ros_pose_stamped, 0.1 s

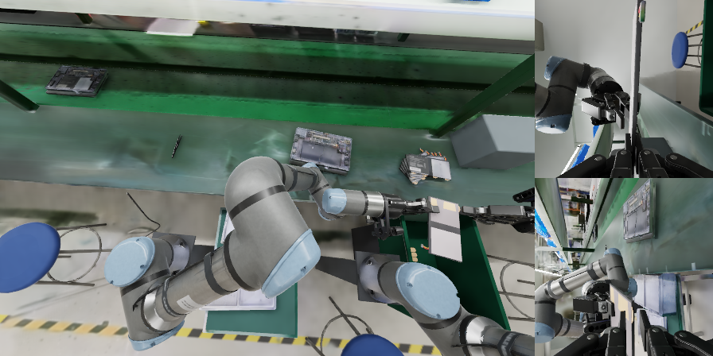R 218 -551 208, 18 93 -33, -4 -33 -94, 18. L 212 -458 203, 0 -100 -1, 0 1 -100, 6. Camera 59 36 752, 35 2 -93, 9 -100 1
right_pose: {position: {x: 0.2176, y: -0.5512, z: 0.2077}, orientation: {x: -0.813, y: 0.067, z: -0.063, w: 0.574}}
right_gripper: {position: 0.0177}
left_pose: {position: {x: 0.2123, y: -0.4579, z: 0.2030}, orientation: {x: -0.001, y: 0.709, z: -0.705, w: 0.002}}
left_gripper: {position: 0.0056}

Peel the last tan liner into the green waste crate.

right_pose: {position: {x: 0.2211, y: -0.5466, z: 0.2096}, orientation: {x: -0.812, y: 0.068, z: -0.065, w: 0.575}}
right_gripper: {position: 0.0174}
left_gripper: {position: 0.0000}
